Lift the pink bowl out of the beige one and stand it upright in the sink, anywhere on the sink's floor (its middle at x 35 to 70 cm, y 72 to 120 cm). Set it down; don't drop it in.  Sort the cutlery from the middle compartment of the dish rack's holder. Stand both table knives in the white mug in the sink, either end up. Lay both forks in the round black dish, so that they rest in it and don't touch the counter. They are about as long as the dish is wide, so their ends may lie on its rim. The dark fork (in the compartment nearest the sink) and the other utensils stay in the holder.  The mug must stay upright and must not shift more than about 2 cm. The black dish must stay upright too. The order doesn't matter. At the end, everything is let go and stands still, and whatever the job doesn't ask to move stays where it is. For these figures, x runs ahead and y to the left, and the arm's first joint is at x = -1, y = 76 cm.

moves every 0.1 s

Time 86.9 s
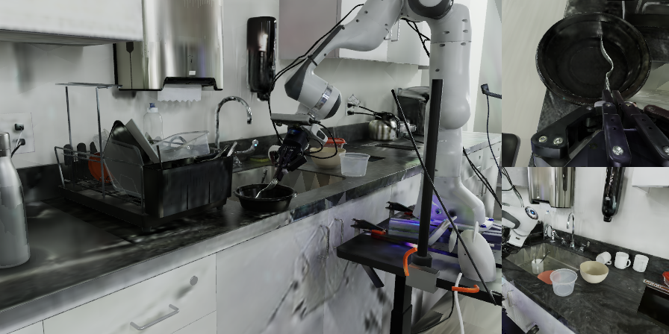C512 R521574563457571444421500561008e624443572

R492505498500499500524
R493505498500499499516
R493505498500499499507
R494506499
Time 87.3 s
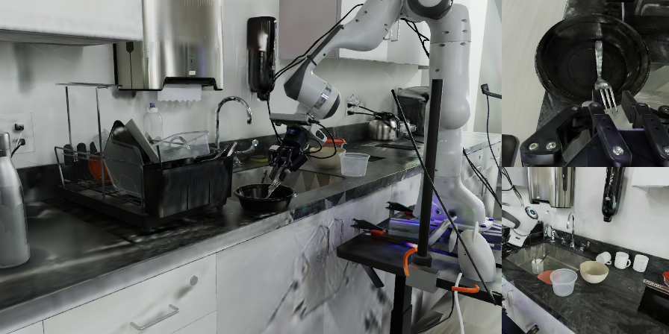C512 R520574563457571444421500561028e623443572

R495506500
R497504500
R499502501
hold
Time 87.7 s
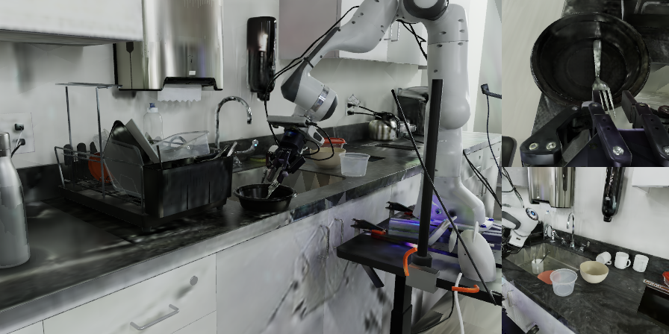C512 R519576563458571444420501561028e621444573

R502499501
R502498501
R503475501
R504451502
R498433492502502495500
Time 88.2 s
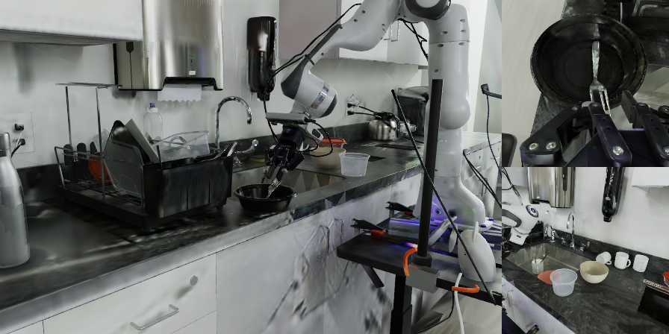C512 R518571564460573445420501560028e624443572

R494421480504505491500
R489421465506507485507
R485427454508509482507
R482435449509510479510
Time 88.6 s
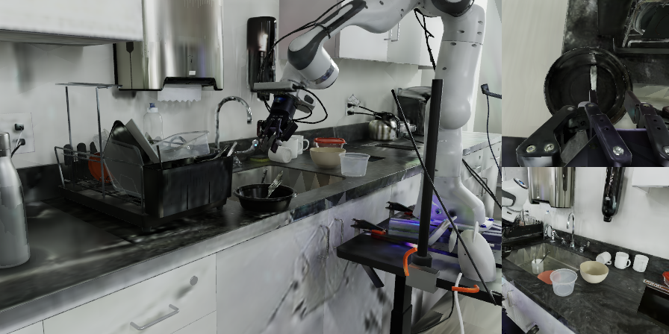C512 R513552557466581453423504564035e635440567

R480441450508510478500
R476449453508510476508
R472455455508511475500
R468471459506509479500
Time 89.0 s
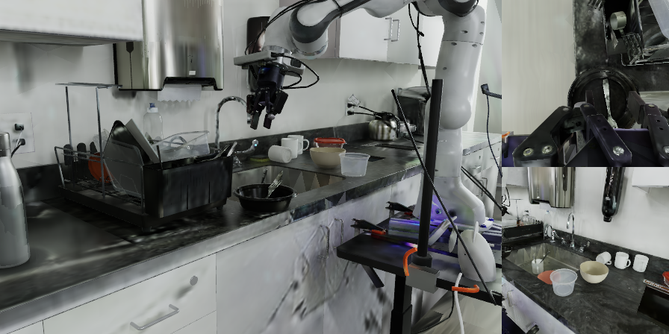C512 R506532540481592467432512572043e634441564

R464485461504507484500
R465496465502505487500
R466505467501504488500
R469508469500503490500
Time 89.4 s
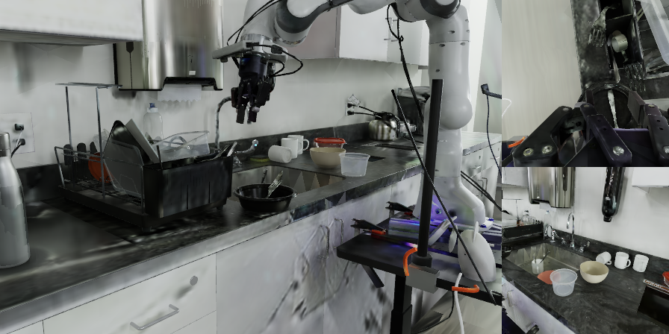C512 R496529529488595472437515576043e621444565

R472508471500502491500
R477507475500502493500
R485505483500501494500
R489504486500501494500
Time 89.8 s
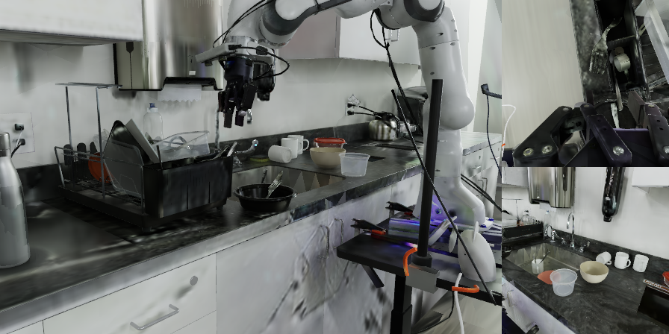C512 R489531522491596472439517577043e611448566

R492503489501501494500
R493503489501501495500
R495503489501501495500
R496504490501500495500
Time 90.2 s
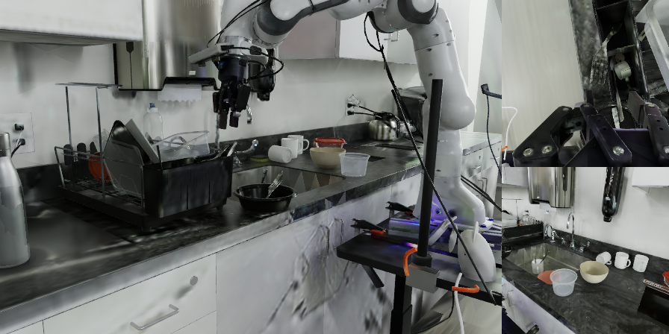C512 R486531519493596473440518578043e606451566

R497504491501500495500
R497504492500500495500
R497504493500501496500
R499503495501501496500e492506493
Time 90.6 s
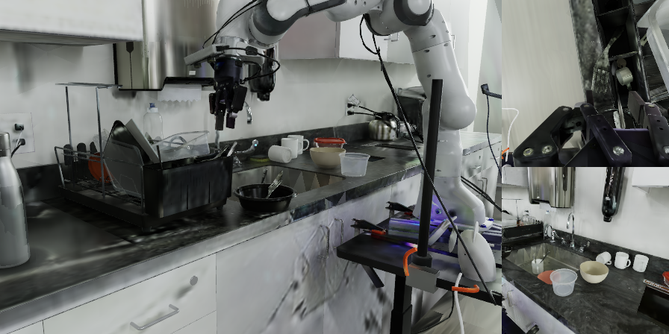C512 R484532517493596472440518578043e604452566

R501503497501500496500e494504493
R503502498501500496500
R504501498500500496500
R505501500500500496500
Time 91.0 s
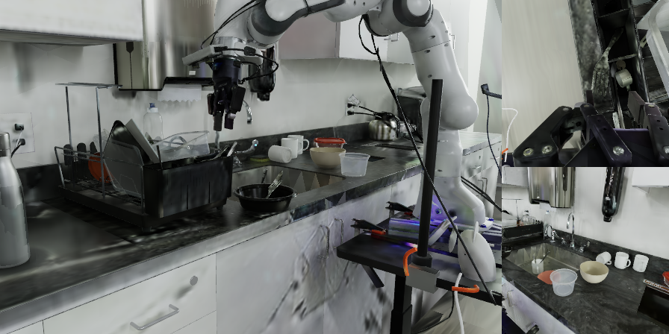C512 R483532517494596474440517578043e603453564

R505501500500500496500
R504501499499501497500
R503501498
R502500497
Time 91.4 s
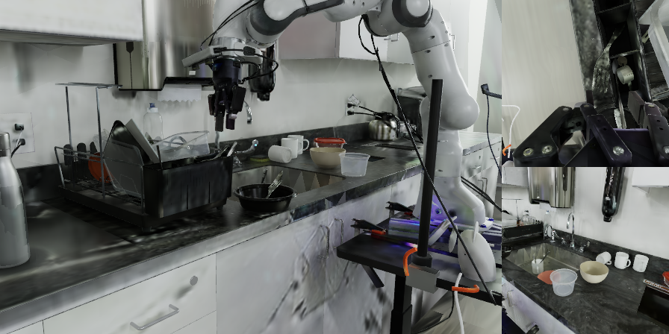C512 R484532517496596474441519578043e602453564

R501500498
hold
hold
hold
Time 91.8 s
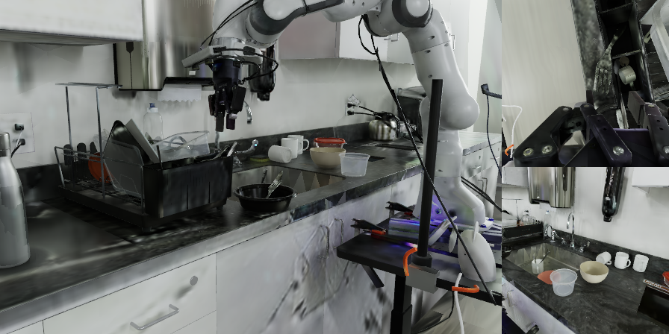C512 R484532516497596473441520578043e602453564

hold
R498511494500505499500
R496522487501511497500
R495532485501510498500
R494537486501506500500
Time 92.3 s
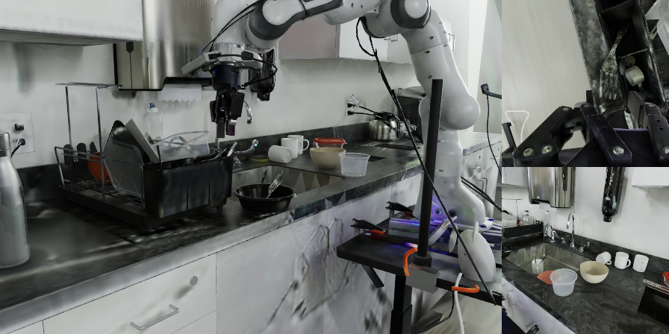C512 R485537513498596473448522582043e600455563

R493535491501503502500
R495530496501502502500e495504490
R496521500502501503500e499502490
R497513499501500503500
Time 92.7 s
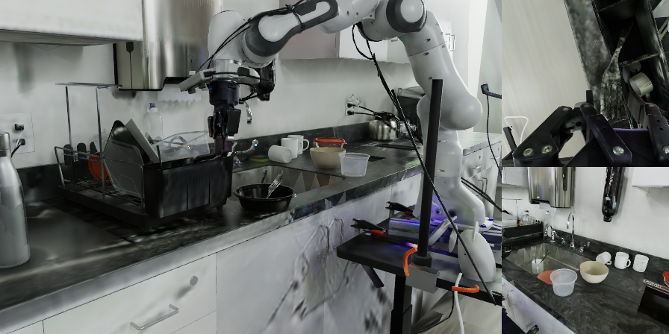C512 R483546511499596474450522584043e597457560

R499504499501499503500
R499499501500499503500
R499498503500500503460
R499498503500500503460
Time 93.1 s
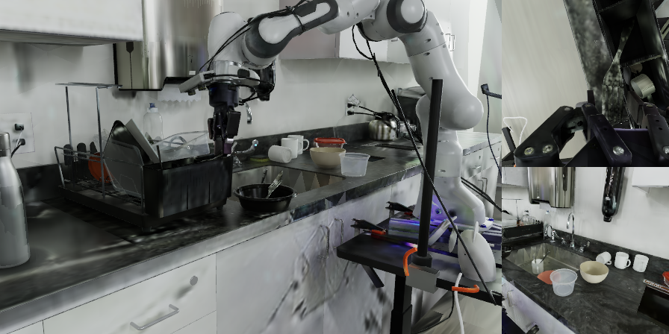C512 R483547510499597474450522584036e597457560

R499498502500499503460
R500498502500499503468
R500498501500499503474
R501498501500499503474
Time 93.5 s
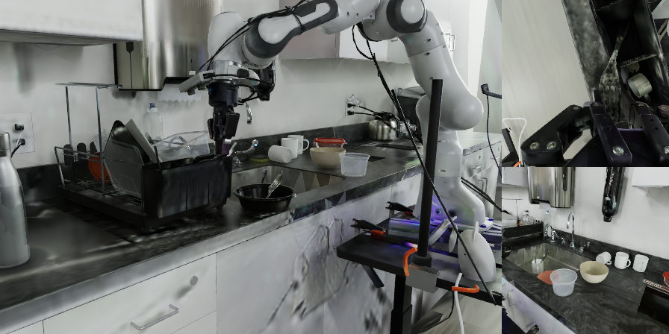C512 R483547511498597474451521584026e597457560

R502499500500499502474
R502499500
R502499500
hold
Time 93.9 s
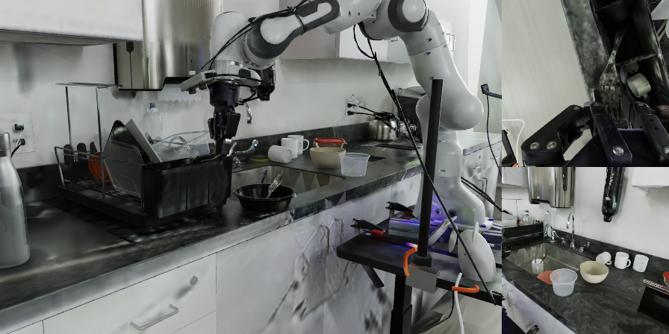C512 R483546511496597474450521584026e598456560

hold
R509491504
R516483509
R528468514e534478501
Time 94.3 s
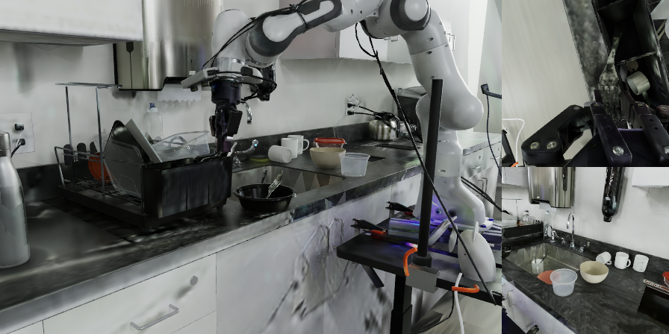C512 R484544512495596474449520584025e601455560

R538456518e545473503
R546444523
R550437525500499499490
R547433528500498500490
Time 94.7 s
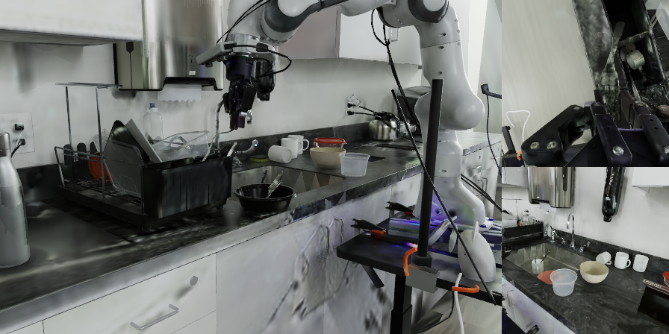C512 R493528517494596473448520583025e613447561

R543433530499498501490
R540447533499497501490
R538463535499497501490
R537476535499496501490
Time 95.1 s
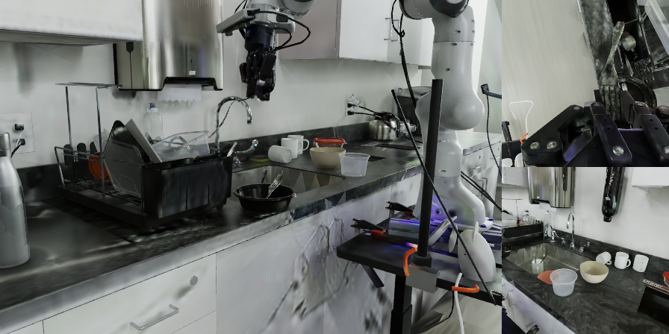C512 R504510525490595471445519581025e629442564

R538492536498496502490
R539501536498495502490
R540507536498496503490
R539509536498496504490
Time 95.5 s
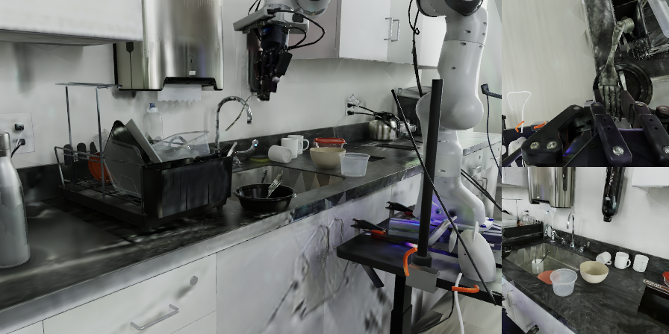C512 R514509535489594469440519578025e641440566

R539509535498496505490
R538509535498496505490
R537509535498496506490
R537509535498496506490
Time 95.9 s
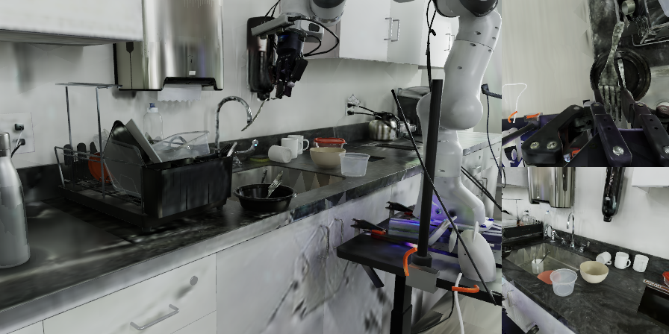C512 R524512546485593465436518574025e653440569

R536510533498496506490
R531518530498496507490
R526527526497496507490
R521532523498496507490
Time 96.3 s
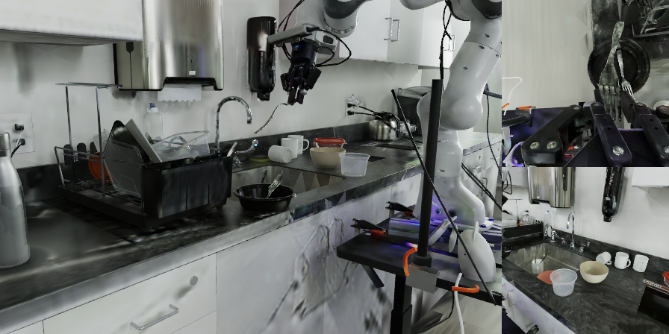C512 R533518554481590461431515571025e664441570

R513538517498496506490
R506541511498496506490
R500543507498496506490
R497544505498496505490
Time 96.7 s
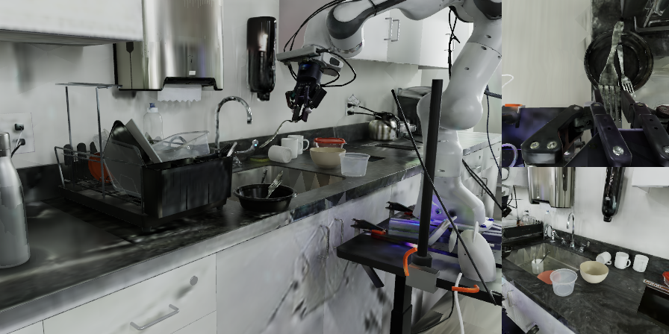C512 R536531558476587458427512567025e666442572

R494545503499495505490
R492545503499495504490
R490546503499495504490
R489543504499496503490
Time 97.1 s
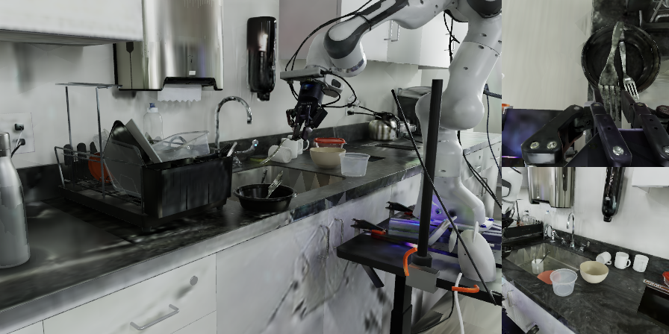C512 R536545559472585455424509564025e662441573

R489538504499496503490e462495498
R489531503499496502490
R489521503500497501490
R489517503500498501490
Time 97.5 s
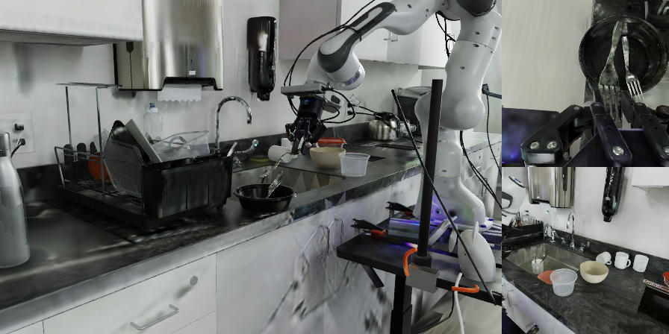C512 R536554559471583453422508562025e655440574

R489513503500498501490
R490512502
R490511501500498501490
R490510500
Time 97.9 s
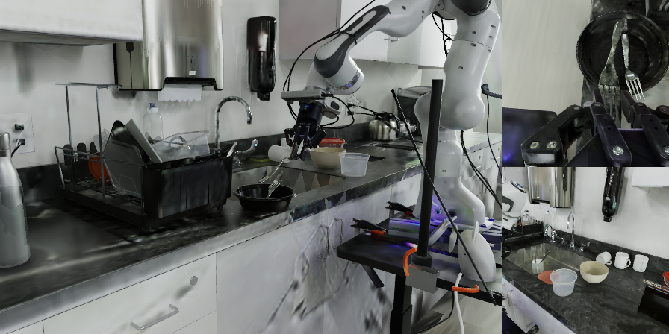C512 R536558560470583452421507561025e651440573

R490510500
R490510500500498501490
R490508501
R490506501
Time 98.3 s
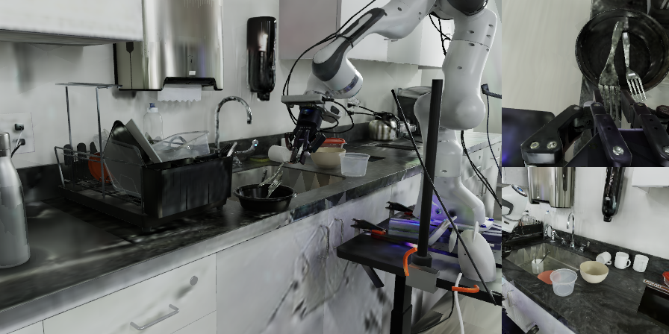C512 R536561560470582451420506560025e649440574

R491503500
R490500500
R490499499
R490499499
R490499500
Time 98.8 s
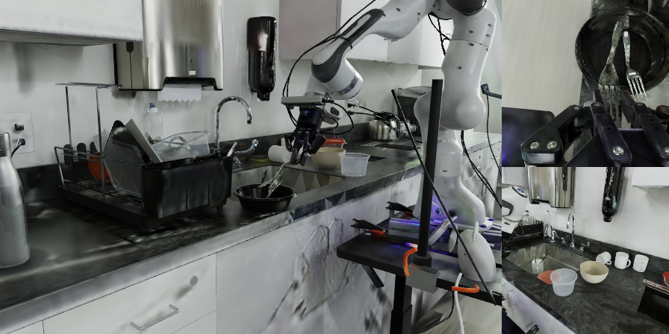C512 R535562560470582451420506560025e648440573

R490499500
R492499500
R495500500
R498500500
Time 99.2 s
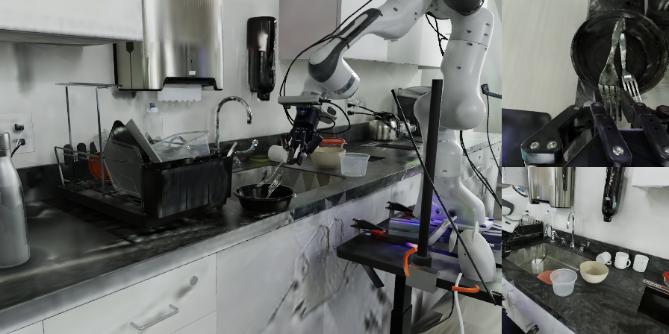C512 R533562560470582452420505560025e646440573

hold
R502499499
R502498498
R502498498
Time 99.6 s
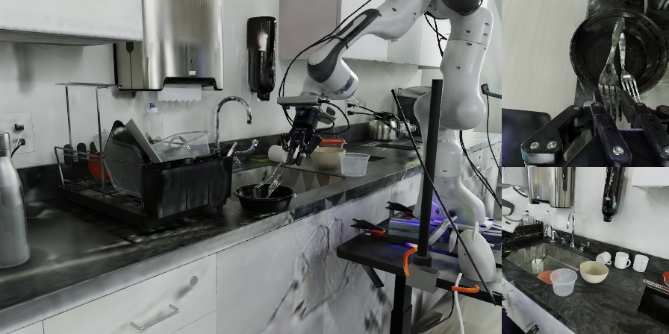C512 R533562560470582452420506560025e645440573

R502498499
R502498499
R502498500
R501498500
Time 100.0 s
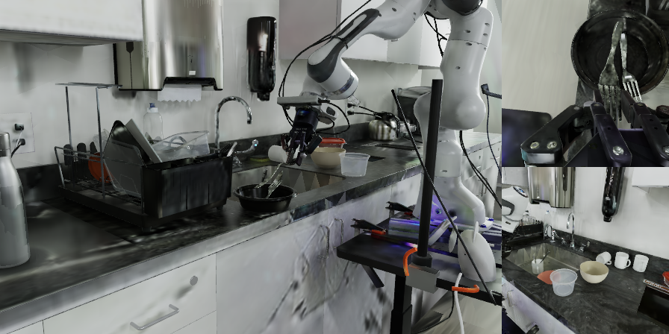C512 R533562560470582451420506559025e645440573

R501498500
R501498500
R501498500
R501498500
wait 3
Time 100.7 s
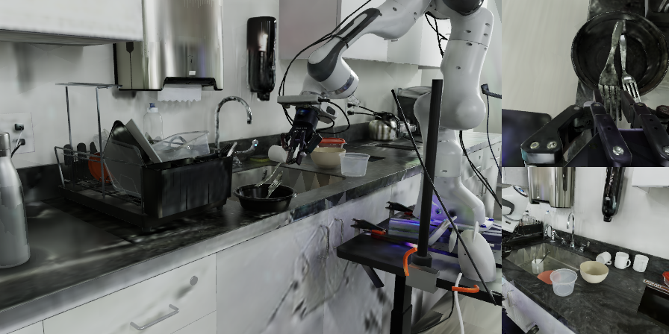C512 R533561560470582451420506559025e646440573

R502501501
R502501501
R502502501
R500515496
R497528491499500500490
R494538489
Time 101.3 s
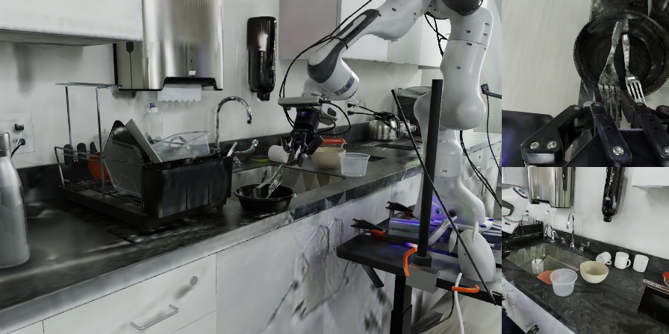C512 R534563558470581450420508559025e644440573

R490545490
R489543496
R487537499504500500490
R485527501504500501490
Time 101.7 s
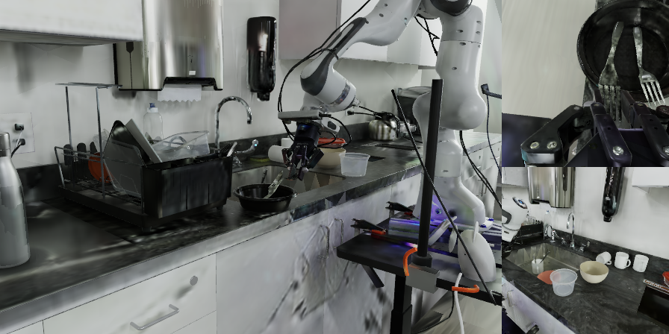C512 R534573555472581448420509559025e635440571

R485519502503501502490
R487512503503501502490
R489508503503501502490
R491506503503501502514
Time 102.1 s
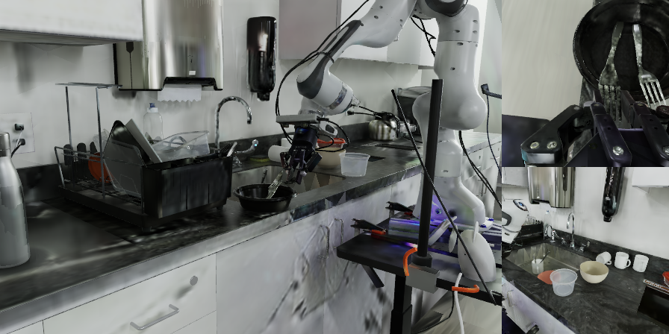C512 R533575555472581449420509559025e632441570

R491506503503500502514
R492507503503500502514
R492507503503500502508
R493507503503501502500
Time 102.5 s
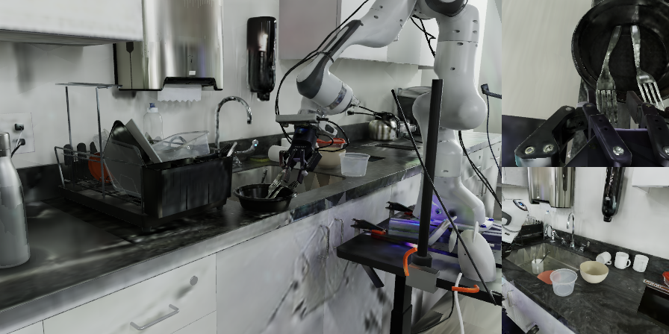C512 R532575555471581449420508559039e632441570

R494507502
R495506501
R497505501
R498502501
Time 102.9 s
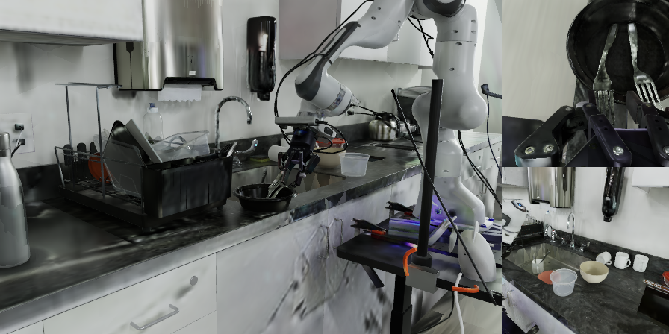C512 R531577556470582451420506560039e630441570

hold
hold
R502475501
R504452502
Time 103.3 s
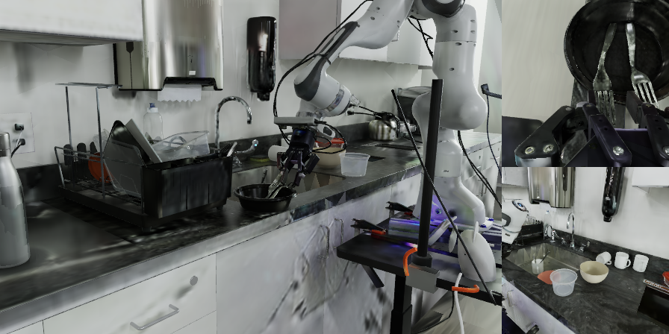C512 R530576556470582452420506559039e631441570

R505430502503500497520
R508414501506501495520
R511430499504501496540
R514432499507502494535
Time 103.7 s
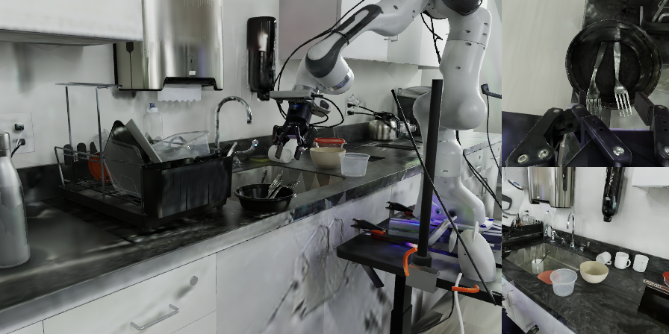C512 R528556557472585456419504559062e645440572

R516435500511502491527
R515454502510502491519
R512470502507503493510
R512489504504502495500
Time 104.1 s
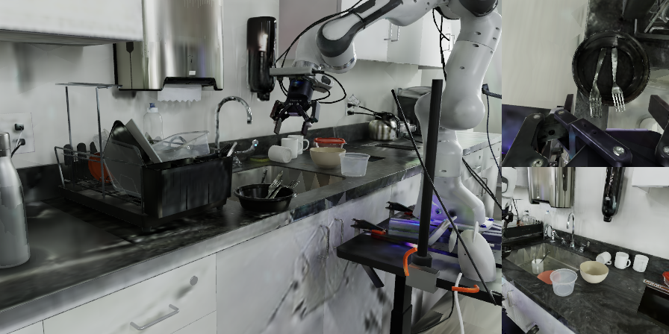C512 R529541556475589462420503560085e655440572

R512500506503502495500
R511502506503502495500
R511502505503502495500
R509501503502501496500
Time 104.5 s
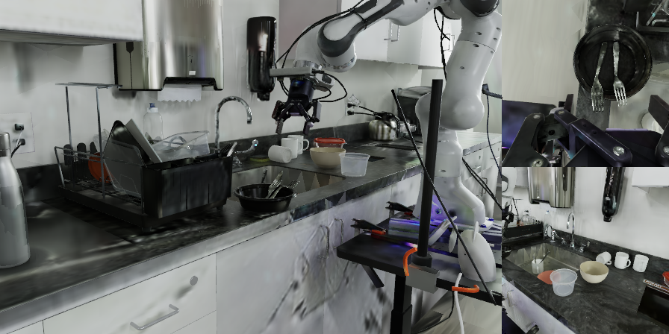C512 R530542557477590464420504560085e656440571

R506499501
R503497500
R502497500
R501497500
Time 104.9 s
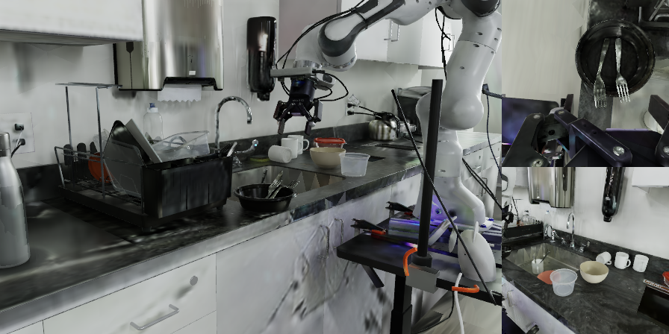C512 R532542557479591465421505561085e656440571

hold
hold
hold
hold
